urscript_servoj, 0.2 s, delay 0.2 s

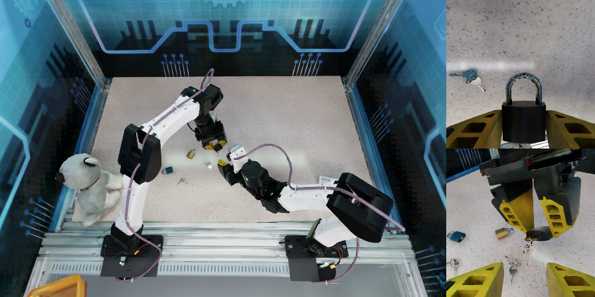R joints 55 83 27 37 17 8, 262 -6 129, 75 58 -32, 60 -80 -4, 30. L joints -32 124 110 -72 21 -42, 336 24 102, -14 -32 -94, 18 -94 29, 31. Camera -177 -7 949, 51 1 -86, 0 -100 -1
servoj([0.9667, 1.4446, 0.4636, 0.6443, 0.3026, 0.1424]) # right
rq_move(173) # right
servoj([-0.5546, 2.1682, 1.9218, -1.2604, 0.3645, -0.7386]) # left
rq_move(169) # left

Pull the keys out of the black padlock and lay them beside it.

servoj([0.9897, 1.5463, 0.5435, 0.6480, 0.4093, 0.0081]) # right
rq_move(172) # right
servoj([-0.5716, 2.1804, 1.9541, -1.3091, 0.2586, -1.1546]) # left
rq_move(255) # left
